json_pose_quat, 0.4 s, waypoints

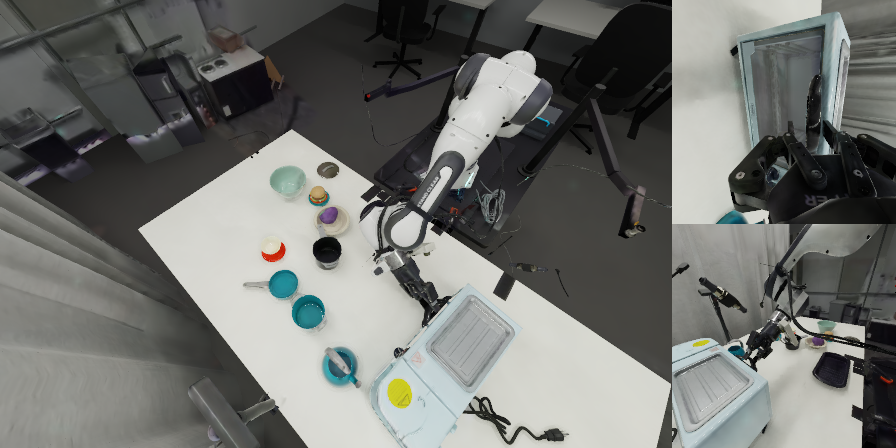R 630 227 183, 9 86 -50, 6 50 87, 44. Camera 970 154 990, -39 -36 -85, -67 74 -1
{"arm": {"position": [0.630, 0.227, 0.183], "rotation": [0.025, 0.049, 0.865, 0.499], "gripper": 0.044}}

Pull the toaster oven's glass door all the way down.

{"arm": {"position": [0.629, 0.227, 0.189], "rotation": [0.027, 0.049, 0.865, 0.498]}}
